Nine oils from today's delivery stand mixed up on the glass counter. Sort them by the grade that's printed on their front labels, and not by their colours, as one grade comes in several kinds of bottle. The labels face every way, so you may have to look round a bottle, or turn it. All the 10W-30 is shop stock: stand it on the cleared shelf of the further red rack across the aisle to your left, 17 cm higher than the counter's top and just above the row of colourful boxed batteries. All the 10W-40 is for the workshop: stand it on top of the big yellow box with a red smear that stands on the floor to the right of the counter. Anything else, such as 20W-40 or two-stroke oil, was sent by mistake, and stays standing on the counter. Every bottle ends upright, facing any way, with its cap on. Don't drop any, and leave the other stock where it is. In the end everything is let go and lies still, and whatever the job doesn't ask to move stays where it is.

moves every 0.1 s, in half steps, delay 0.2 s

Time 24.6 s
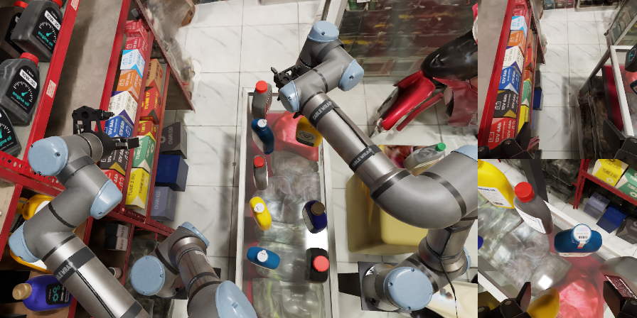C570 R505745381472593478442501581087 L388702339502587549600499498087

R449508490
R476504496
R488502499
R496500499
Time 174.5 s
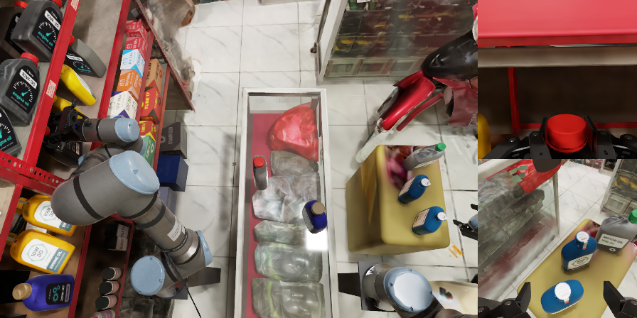C570 R665796300461577551579500561087 L307714355400501503503500600047

L497508501
L499508502
L500508500
L500508500
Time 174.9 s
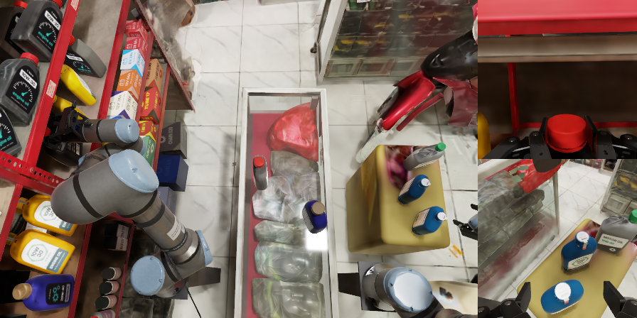C570 R665796300461577551579500561087 L307715355400501503503500600047

L500508500
L500508500
L500508500
L500508500
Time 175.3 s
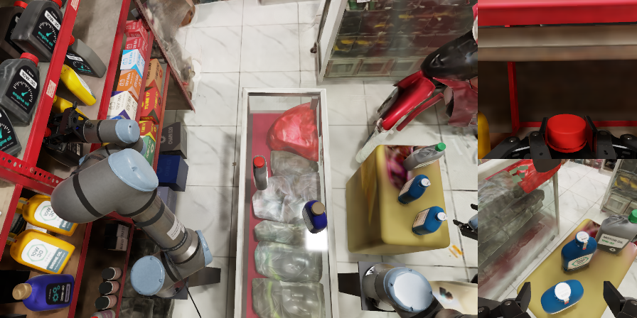C570 R665796300461577551579500561087 L307716355400501503503500600047

L500506500
L500504500
hold
hold
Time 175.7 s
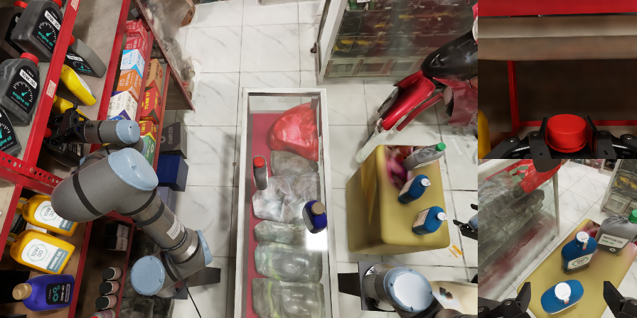C570 R665796300461577551579500561087 L306716355400501503503500600047

hold
L500502500498500499540
L500502500498500499540
L500502500498500499540
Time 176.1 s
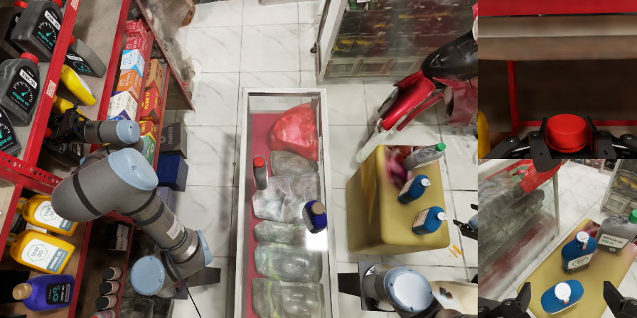C570 R665796300461577551579500561087 L306716355400501503503499600047

L500502500498500499540
L510502500498500499540
L520498499500500500525
L530492499500500500510
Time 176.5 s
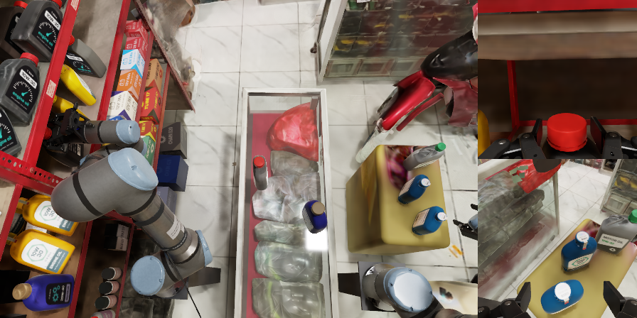C570 R665796300461577551579500561087 L306717355400501503503500600077

L539486500
L544482499
L547480498
L542482499
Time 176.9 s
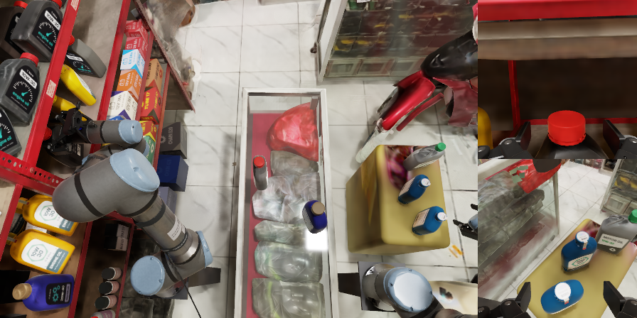C570 R665796300461577551579500561087 L310716354400501503503501600087

L569462498
L594442496
L616424496
L631412495
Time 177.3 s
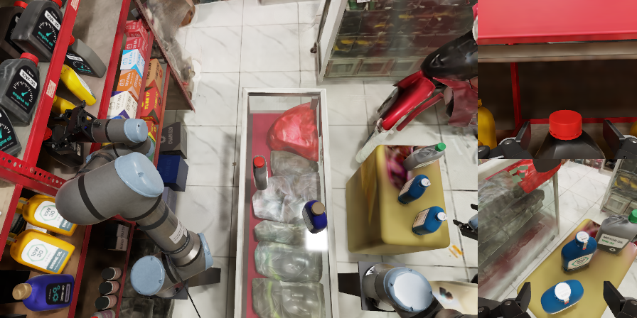C570 R665796300461577551579500561087 L316713354400501503503501600087

L619418496
L602428496
L570448497
L544466499
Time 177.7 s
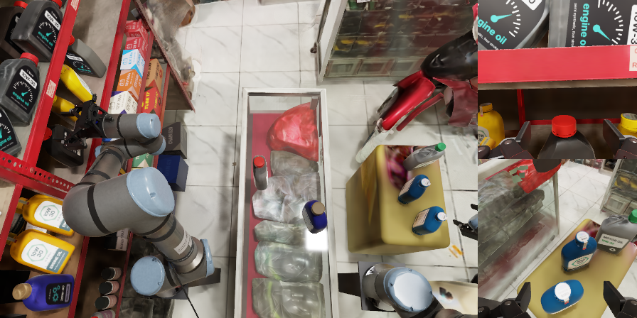C570 R665796300461577551579500561087 L331704354400501503503501600087

L526480498
L513488499
L507492500
L504494501
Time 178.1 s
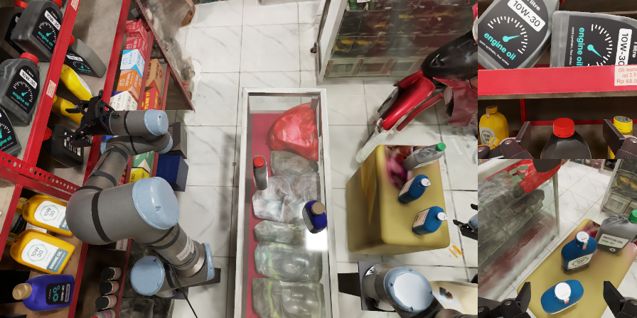C570 R665796300461577551579500561087 L336701354400501503503501600087

L503494499
L503496499
hold
hold
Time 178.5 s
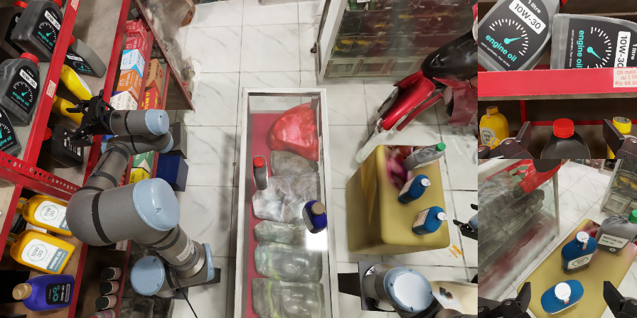C570 R665796300461577551579500561087 L336700354400501503503500600087

hold
hold
hold
hold
